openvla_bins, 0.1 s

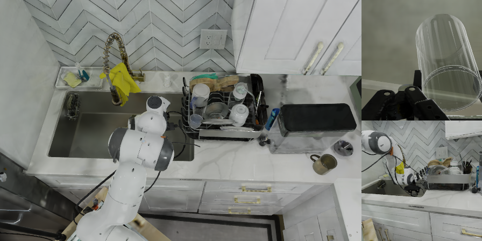R -136 6 1544, -4 26 96, -99 14 -8, 56. Camera 1178, 0 -51 -86

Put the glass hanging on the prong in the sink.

128 128 128 128 128 128 49
